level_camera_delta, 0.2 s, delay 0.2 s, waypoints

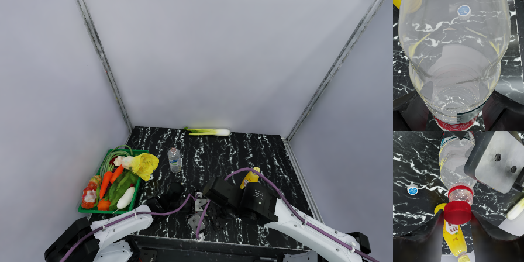R 94 611 216, -31 92 22, -51 -36 78, 30. L 45 752 252, 92 40 5, -4 20 -98, 54. Camera 868, 1 72 70, 100 -1 0

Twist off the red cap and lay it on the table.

R501492498500498500470 L500500500499499500460
